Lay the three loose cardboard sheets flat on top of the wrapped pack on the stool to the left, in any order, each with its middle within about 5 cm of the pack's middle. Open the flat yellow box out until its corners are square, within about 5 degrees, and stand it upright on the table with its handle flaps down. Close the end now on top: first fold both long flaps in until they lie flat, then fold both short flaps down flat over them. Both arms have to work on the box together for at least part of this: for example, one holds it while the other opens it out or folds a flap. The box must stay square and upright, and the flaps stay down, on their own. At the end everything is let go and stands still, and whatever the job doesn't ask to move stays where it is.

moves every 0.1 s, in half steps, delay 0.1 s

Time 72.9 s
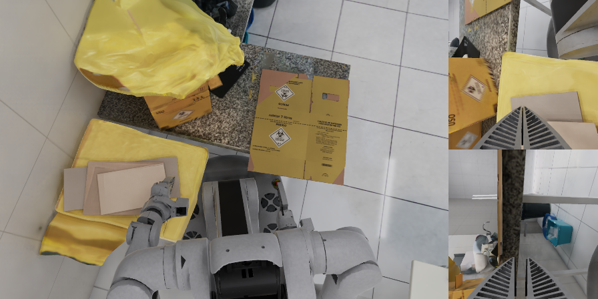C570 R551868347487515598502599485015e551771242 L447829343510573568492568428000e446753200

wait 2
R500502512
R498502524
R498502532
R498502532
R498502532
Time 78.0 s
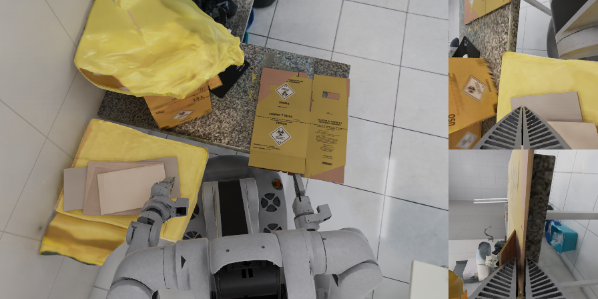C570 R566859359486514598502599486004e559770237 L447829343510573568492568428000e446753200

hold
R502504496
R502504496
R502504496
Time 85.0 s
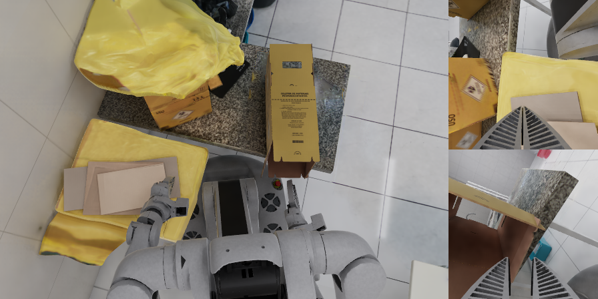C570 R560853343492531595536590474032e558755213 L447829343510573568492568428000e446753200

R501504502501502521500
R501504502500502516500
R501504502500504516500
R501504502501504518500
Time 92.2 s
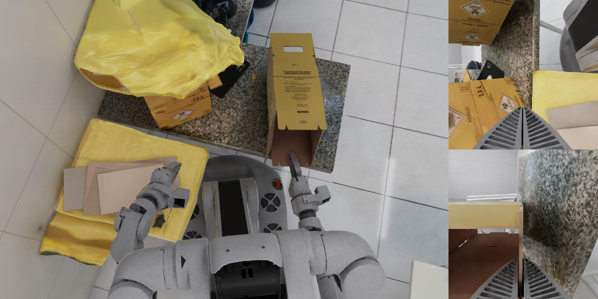C570 R559831369485524596499597475004e563759217 L457801350525568569482574435000e434756207

R507420519 L529416525506516499500e426510544
R507418524 L526418524506516499500
R507418524 L527416526509516499500
R507416524 L527416526509514499500e422498560
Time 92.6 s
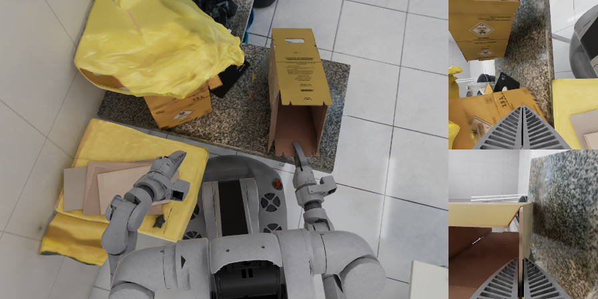C570 R560816374485524596499597475004e564757214 L463786354534564568476576440000e422758216

R505418525 L527414526506514499500e410488567
R504418523 L524420521505516501500
R506418522 L523418524507516500500
R506420522 L524418525508514498500e430476571
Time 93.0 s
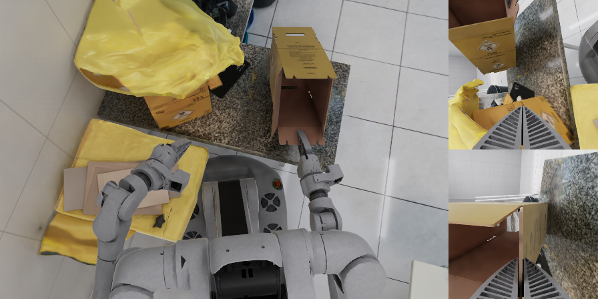C570 R562800379485525596499597475004e566756214 L469770358542561567471579445000e409757229

R506420522 L524420525509514499500e423462571
R507422519 L522426522507514500500
R507422519 L522426522507512500500
R507428517 L519430524506510499500e444452563
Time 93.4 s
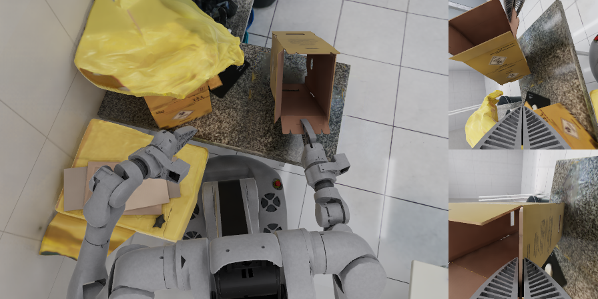C570 R562786382484525596500597475004e567757215 L474755362550558565468582452000e397751243

R506430515 L519434521506512499500e445442556
R504436511 L514442520505510501500
R503438510 L513444518504508500500
R503446505 L514448515504508500500e463444536
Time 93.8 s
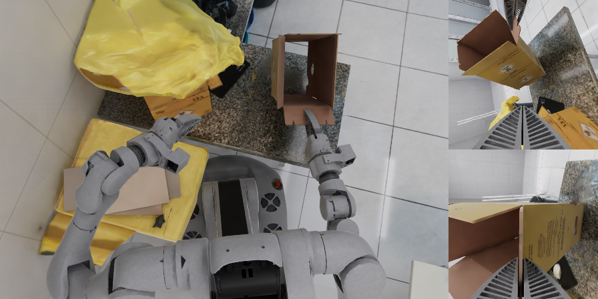C570 R563774384484525596500597475004e568758217 L478743365555555563466583457000e389742253

R505450504 L512452516504508500500e461432525
R504456502 L508464514503506501500
R501460502 L507466512503506501500
R501466502 L505474509e478448506
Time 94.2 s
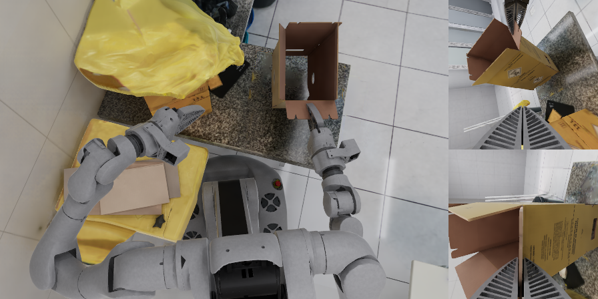C570 R563766385484525596500597475004e569760218 L481735367559553561464585461000e384733258

R503470501 L502480508e477440493
R503478501
R503484501
R503488501 Le490466483
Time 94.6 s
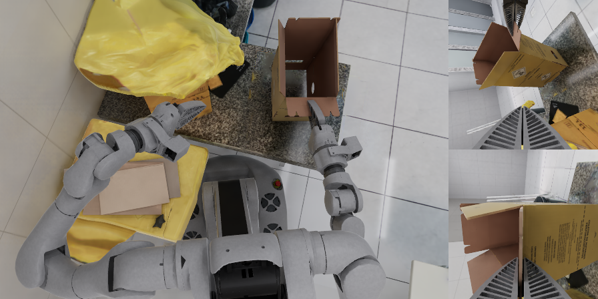C570 R563762385484525596500597475004e570760220 L481733368559553561463585462000e381726258

R503490501 Le490460478
R503490501 L499512498
R503490501
R502490499
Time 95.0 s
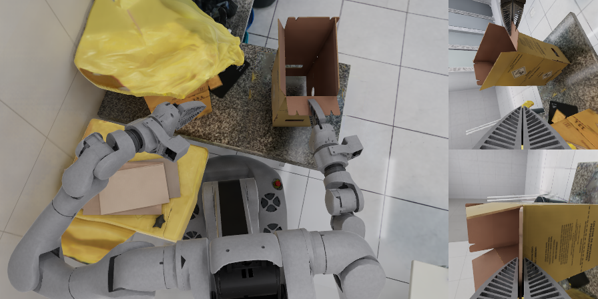C570 R563760385484524596500597475004e570761220 L481733368559553560463584461000e380721256

R502490499 Le493466483
R504490500 Le493464483
R504494500 L502508496
R503494501
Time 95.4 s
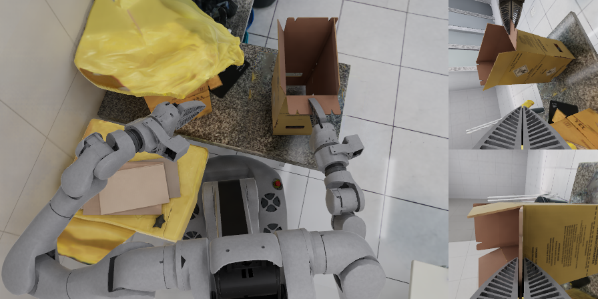C570 R563759385484524596500597475004e570761221 L481733368559553561463585461000e379719255

R502494499
R502492499
R502494499
R503496501
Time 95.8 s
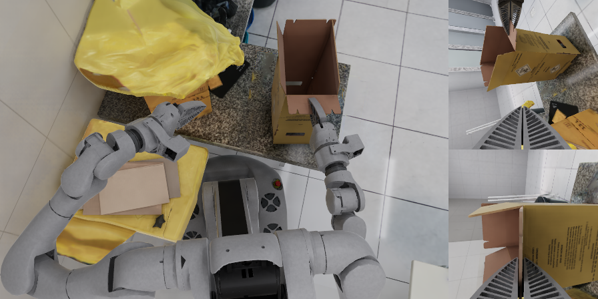C570 R563758385484524596500597475004e570761221 L481733368559553561463585461000e379718255

R503496501 Le498490492
R503498501 Le498490492
R502502499
R502504499
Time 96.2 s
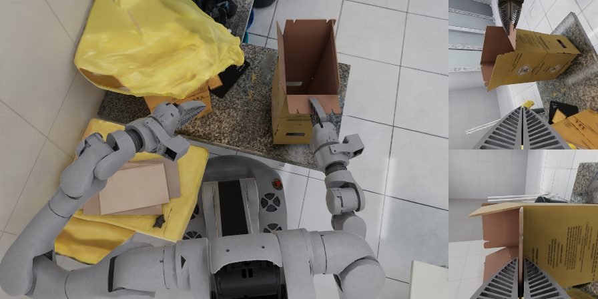C570 R563758385484524596500597475004e570761221 L481733368559553561463585461000e379717255

R502506499
R502508499
R502508499
R500506500
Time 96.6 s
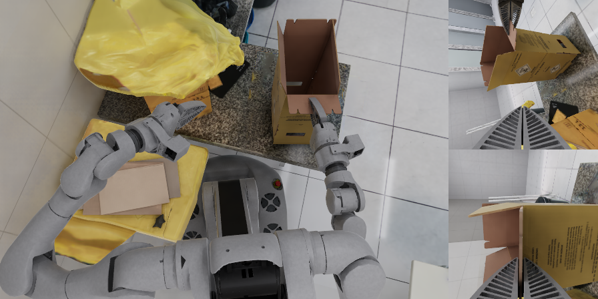C570 R564758385485524596500597476004e570761220 L481733368559553561463585461000e379716256

R500504500
R499504498
R499504498
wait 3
L523512515502504499500
L546522531501506497500
L553524538503506501500
L525510527e499488542
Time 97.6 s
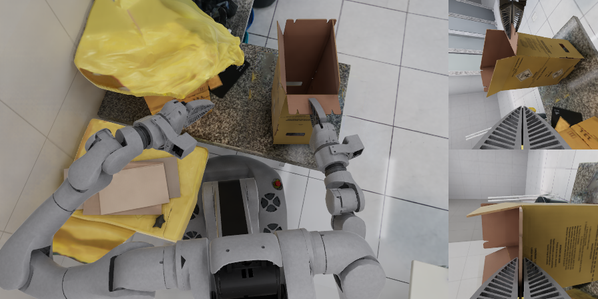C570 R563759385485524596500597475004e570761220 L490738372563552558464585462000e378711261

L525508527504502502500e502508547
L549506536505504497500
L552502546509504499500
L526484536510502501500e510534552
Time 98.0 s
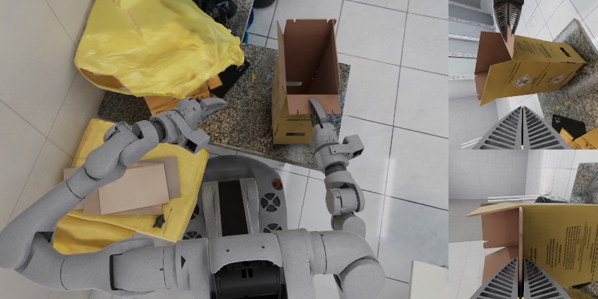C570 R564759385485524596499597475004e570761220 L498745377564553556463585462000e379711273

L533480536509504499500e518560554
L553510534503506498500
L563506540505506497500
L560502543505504497500
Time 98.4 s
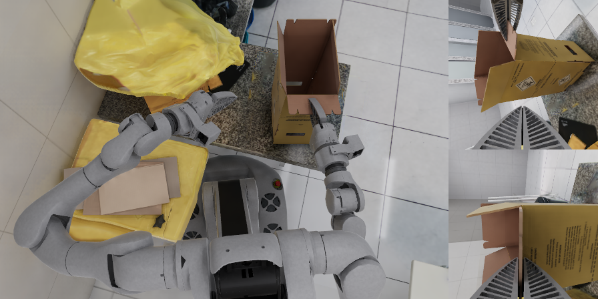C570 R564759385485524596499597475004e570761220 L506747383566551555462586466000e383720285

L560506543505504497500
L559506542505506497500
L559506542503506498500
L560504543
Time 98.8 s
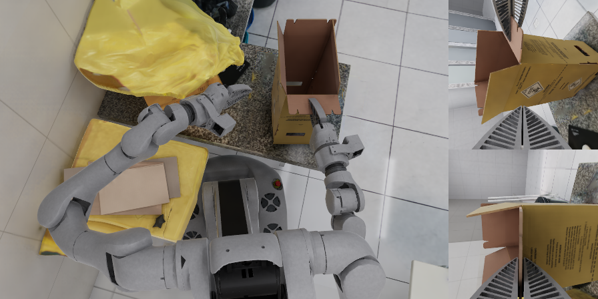C570 R564759385485524596499597475004e570761220 L517751392568549554462587468000e391727298

L563498544e556532560
L563494544e557528557
L565494543
L563492544
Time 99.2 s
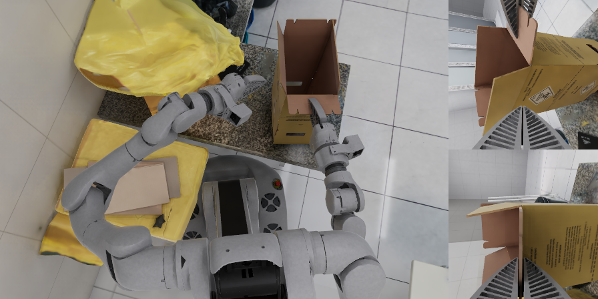C570 R564759385485524596499597475004e570761220 L529752400569549554462587469000e401732309

L556480528
L550470510
L543472502
L538478501
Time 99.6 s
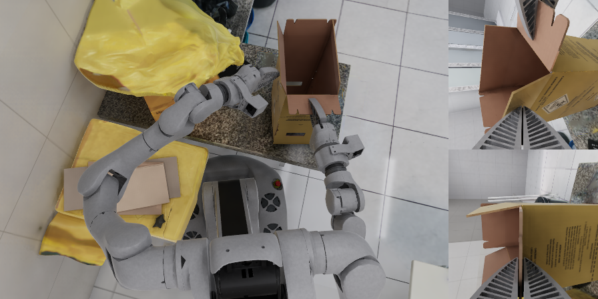C570 R564759385485524596499597475004e570761220 L539749403569549554462587469000e410732317

L538486501
L538492501
L537498499
L537502499
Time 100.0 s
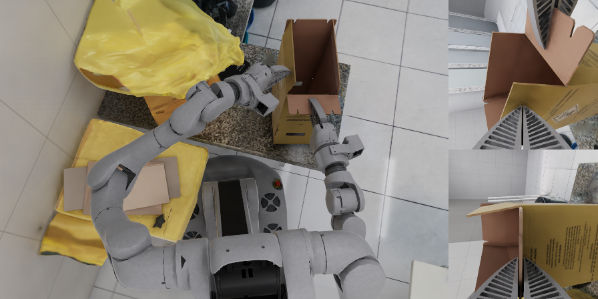C570 R564759385485524596499597475004e570761220 L546748403569549554462587469000e415732321

L537508499499502503500
L535510500498502504500
L532514502498500504500
L531518501499500505500
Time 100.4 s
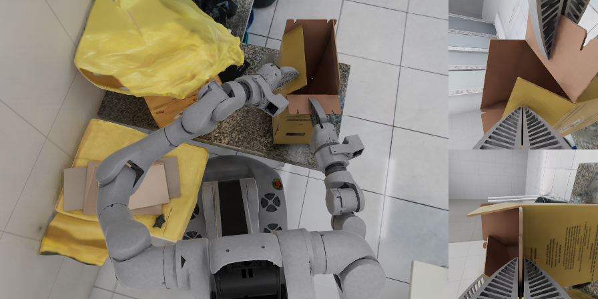C570 R564759385485524596499597475004e570761220 L553750403568551552461586468000e421732324

L528522500499500505500
L523522500498500504500
L514514501
L510514501499500503500
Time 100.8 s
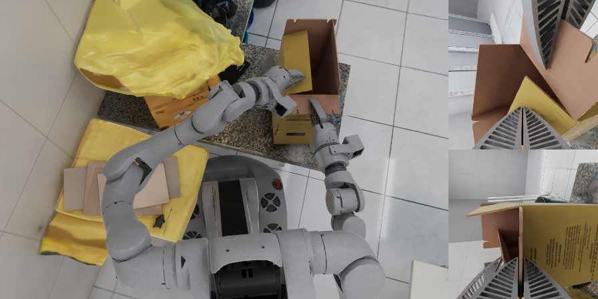C570 R564759385485524596499597475004e570761220 L557755403567554551458584466000e425731326

L507516500499500503500e508488509
L507516500498500504500e506486510
L502506503
L503506501
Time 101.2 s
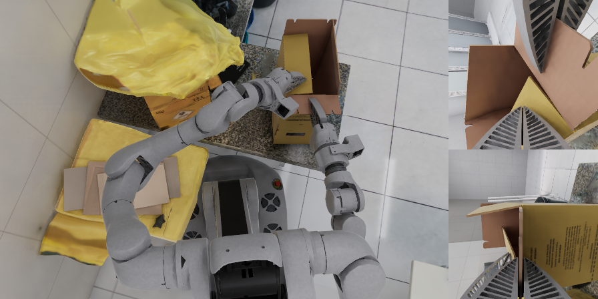C570 R564759385485524596499597475004e570761220 L558758403566555551457583465000e426730327

L503512498
L504512500499500503500
L503512498
L502510499
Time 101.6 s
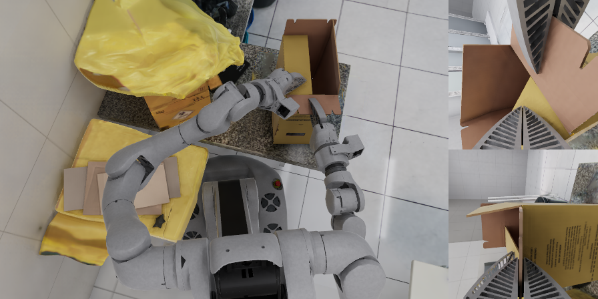C570 R564759385485524596499597475004e570761220 L558760403566557550456582464000e427730327

L501510502
L501508502e501488506
Le500488507
L498496504
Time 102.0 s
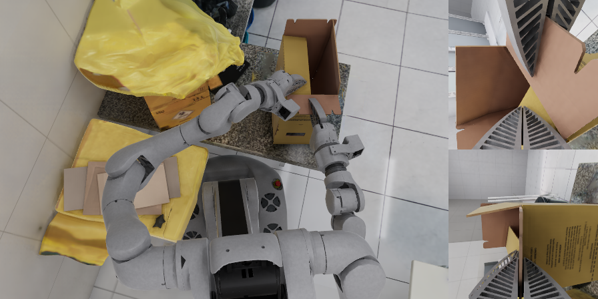C570 R564759385485524596499597475004e570761220 L558762403565557550456582464000e427730327

L500496500
hold
hold
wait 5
R500500500500500500522 L496490500
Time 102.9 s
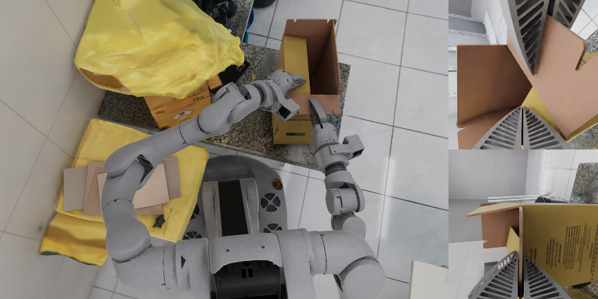C570 R564759385485524596499597475004e570761220 L558761403565557550456582464000e426729327

R500500500500500500522 L490478499
R500500500500500500518 L487472501
L488476500
R512500500 L489482502
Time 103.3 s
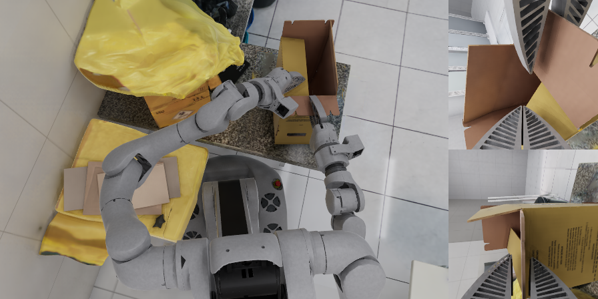C570 R564759385485524596499597475025e570761220 L556757403565557550456582465000e425728328

R525500499 L489488502
R530500499 L489490502
R527502498 L490490499e488482503
R525502499 L490488499e486480504
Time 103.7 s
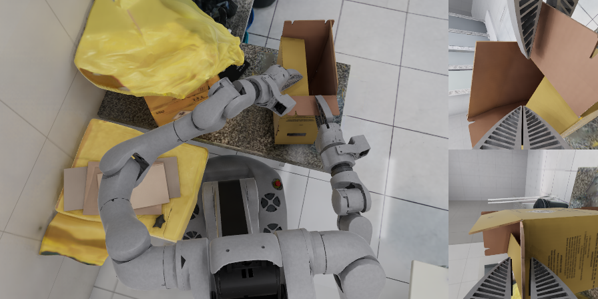C570 R569759385485524596499597475026e573761220 L555755403565557550456582464000e423726328

R527500498 L489486504
R528500500 L489488504
R519500500 L491490501
R518500499 L491496501
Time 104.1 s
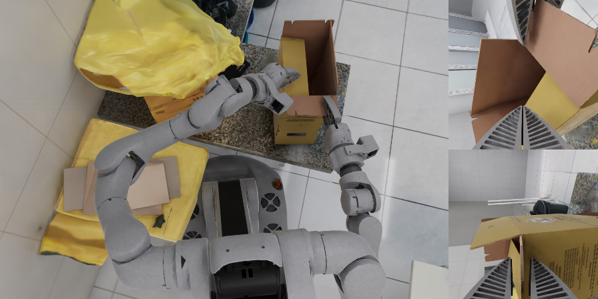C570 R575759385485524596499597475026e576760220 L552753404565557551456582464000e421724328

R522500498 L489498502502500499500
R528500500 L486498504
R528500500 L485500502
R527500498 L485498502501500497500
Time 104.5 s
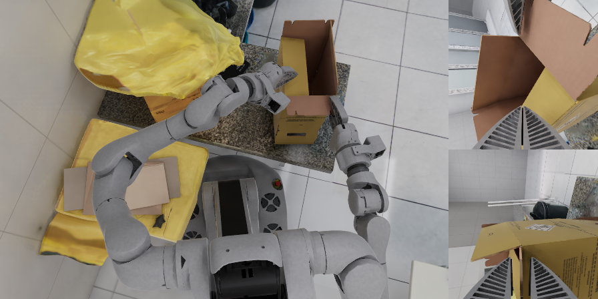C570 R580759384485524596499597475026e578759220 L550752405565556551456583465000e419724327

R527500498 L487500501
R528500500 L487502501e482496492
R521500499 L491500501501502497500
R517494502501498497500 L488498503
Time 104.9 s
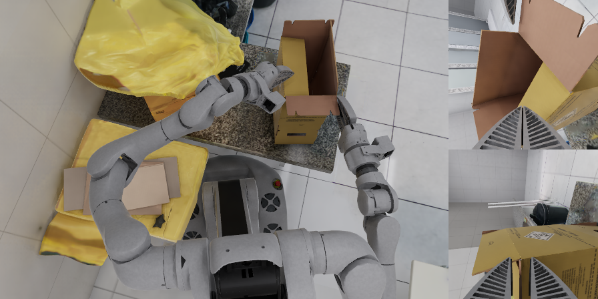C570 R586759384485524596499597475026e582759221 L547752405566554552458584466000e416724325

R521488504499496494500 L483500503
R525486506500496493500 L480502505501500497500
R523486507502496492500 L480500505
R523486507500494493500 L479502503502500496500
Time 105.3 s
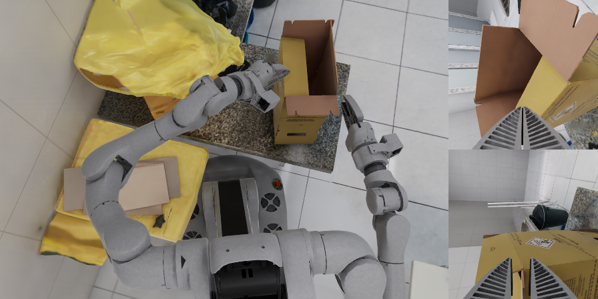C570 R591758385485525596504597475026e586758222 L543752406567553552459585466000e413724323

R512490505500496496500 L488500500
R502486508501494490500 L484506500
R500476512501492486500 L479502503502502499500
R502470515500492481500 L474500506502500496500
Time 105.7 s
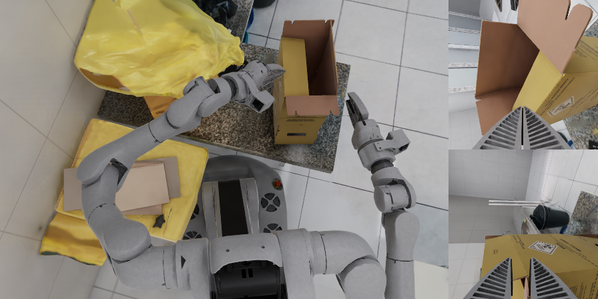C570 R593755386483526595512596475026e592758225 L540752407568551553460586468000e409725321

R497470515502492483500 L473502505
R497472515502492483500 L473506502501500497500
R500472516502490483500 L473506502
R500470516500490481500 L473508502502502496500
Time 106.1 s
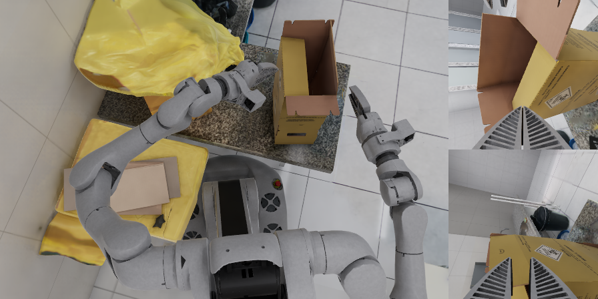C570 R594749389481528594524594477026e599756230 L534752408568549554462587469000e405725317

R499472514502492483500 L474504504e481512476
R497470515502492483500 L472512500
R499472514500492481500 L472516500501500497500
R499470514500490481500 L472514500
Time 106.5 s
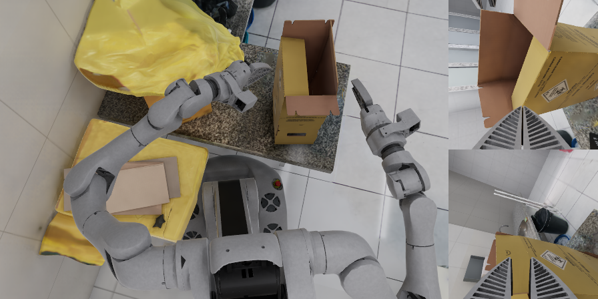C570 R594744392480530593537590479026e606754235 L529752409570546554464589471000e401726313

R499472514502490483500 L473514497501500497500
R499472514502490483500 L486508496
R497470515502492483500 L495506496
R497470515502492483500
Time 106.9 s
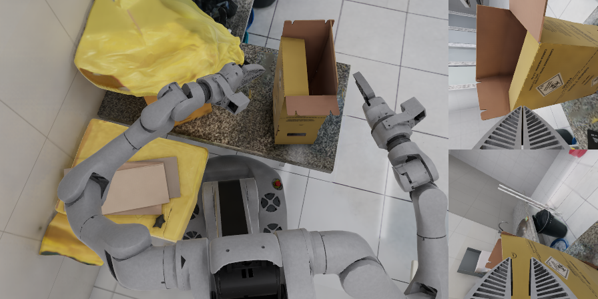C570 R595739395479532592549585482026e613750240 L526754409570545555465589472000e399726310

R499470514502490483500
R497472515500490481500
R493474516500490481500
R491472517500490481500
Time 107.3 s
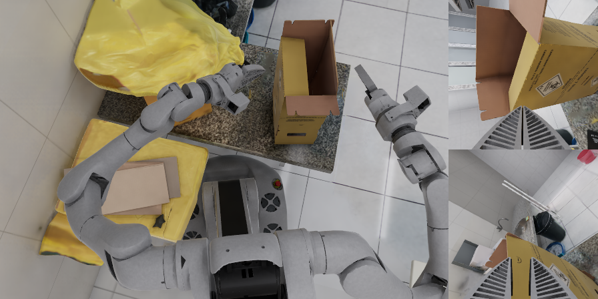C570 R595734398477535591560578485026e619746246 L526754409570545555465589472000e399726310

R495474515500492484500
R490476518502492483540
R486478520502492483540
R485478523502492480540
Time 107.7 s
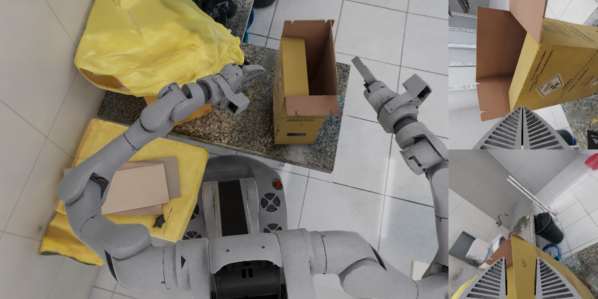C570 R593730401476537590569571489062e624741252 L526754409570545555465589472000e399726310

R488480519502492483540
R483484519503492485540
R482488520501494486530
R474492520501494486516
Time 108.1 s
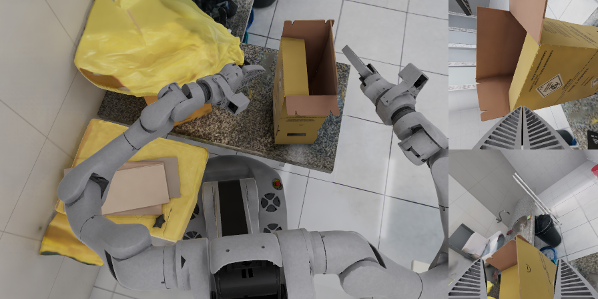C570 R590728405476539589577563493114e627736258 L526754409570545555465589472000e399726310

R475494521501494486506
R477492520501494486500e514468524
R484492516501496490500e512472516
R483496515502496492500
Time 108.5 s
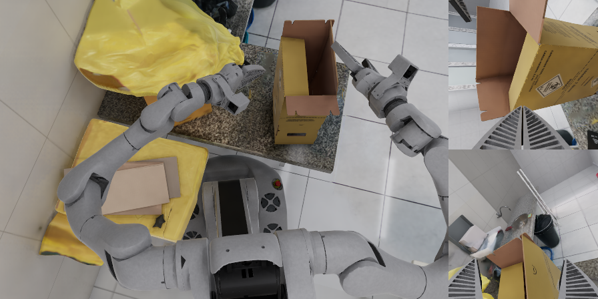C570 R585727408476541588583556496119e630732263 L526754409570545555465589472000e399726310

R481498518502496492500
R474500520501496490500
R474496520501496490500
R476496519501496490500
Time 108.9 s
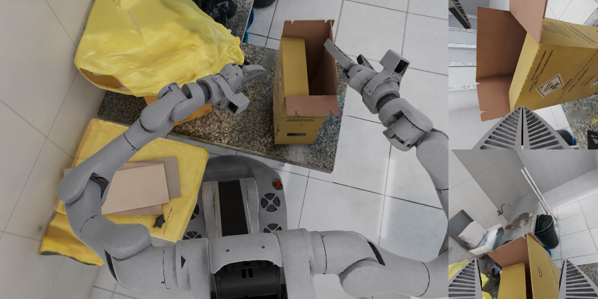C570 R581728411476542587586551499119e631728266 L526754409570545555465589472000e399726310

R476498519501496490500
R476498519501496490500
R483496515502498492500
R484496516502498492500
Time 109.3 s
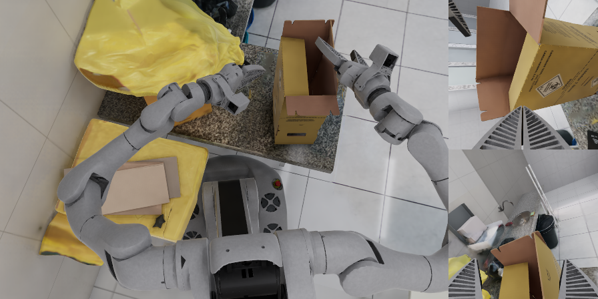C570 R577728414477543587589546501119e632724271 L526754409570545555465589472000e399726310

R478498518502498492500
R474496520502496492500
R476496519501496490500
R474496520501496490500
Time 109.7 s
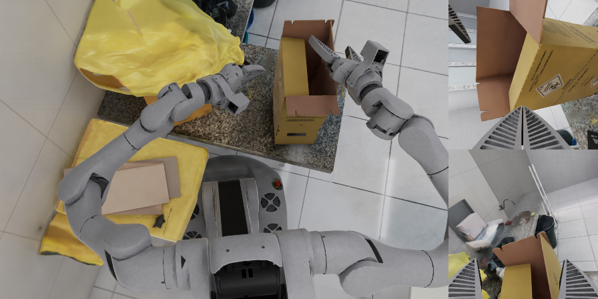C570 R572729417477545587591541503119e632720275 L526754409570545555465589472000e399726310

R474496520501496490500e499484533
R477498520501496490500e496486533
R483480519505496492500
R484490516503498494500
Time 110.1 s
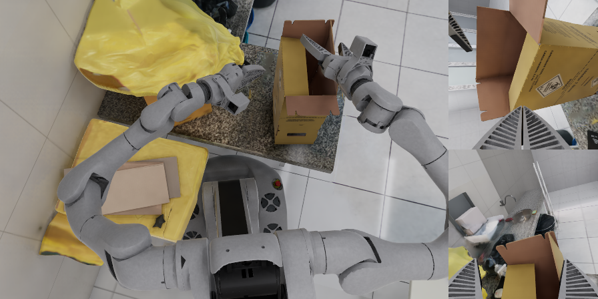C570 R568730421477546586593535506119e632717281 L526754409570545555465589472000e399726310

R480502517502498492500
R476504519502496492500
R476506519502496492500
R477494520504496491500
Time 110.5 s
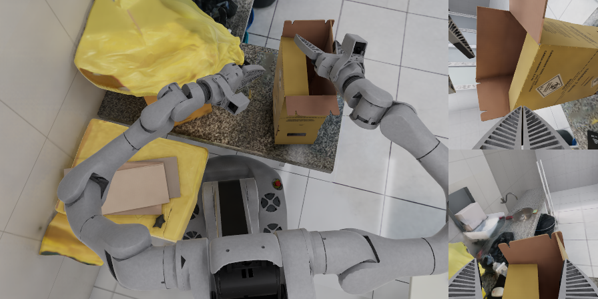C570 R564737423478549584595530507119e632714285 L526754409570545555465589472000e399726310

R476464526509496492500
R475454529510496494500
R484458521509498495500
R490458518510498497500e493522523
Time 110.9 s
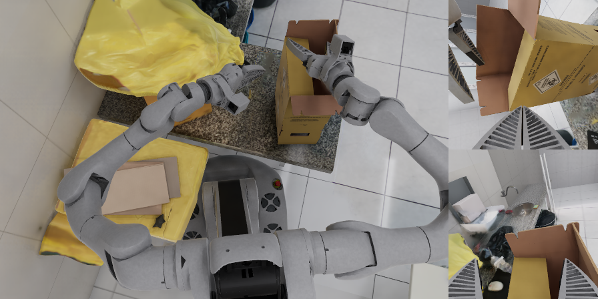C570 R559736426478549585596526509119e631716291 L526754409570545555465589472000e399726310

R490496511e489540516
R486512508
R486514508
R488518507502498499500e479554515
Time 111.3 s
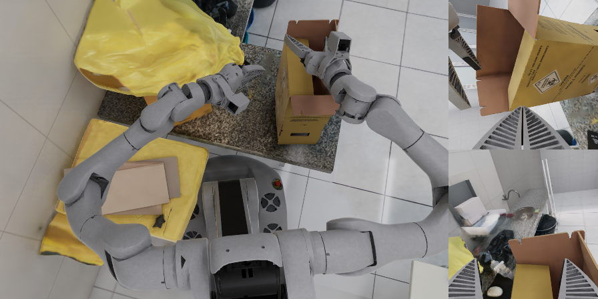C570 R558739428478548585596525510119e628722294 L526754409570545555465589472000e399726310

R489514509e473564518
R488520507500500500500
R492516507
R495508508
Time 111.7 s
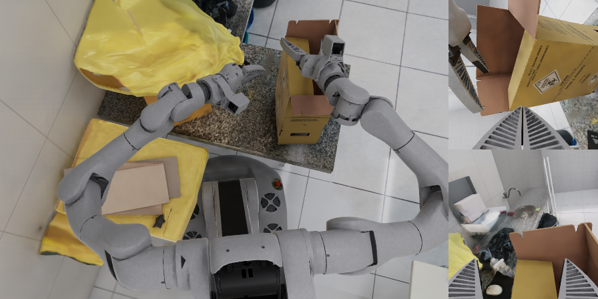C570 R556743429478548585596524511119e625731296 L526754409570545555465589472000e399726310

R497512506e485532502
R499514505e482534501
R498516504
R499514503
